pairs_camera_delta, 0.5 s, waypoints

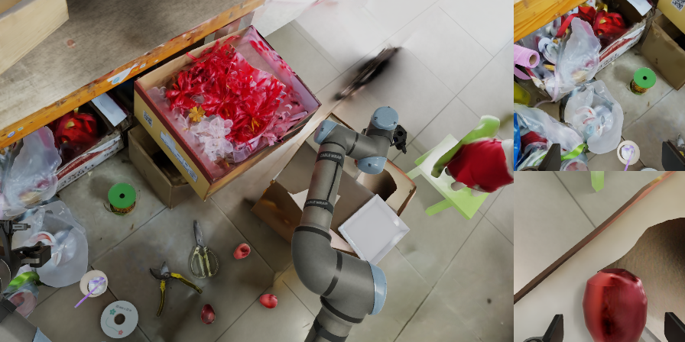R 402 -50 1444, 9 34 94, 16 92 -35, 88. L -502 159 829, -27 -10 96, 96 0 27, 87. Camera 1525, 25 -39 -89

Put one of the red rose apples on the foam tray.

R: position x=+2 y=+8 z=+18 rotation rx=-0.4 ry=+0.0 rz=-0.1 grip=-40
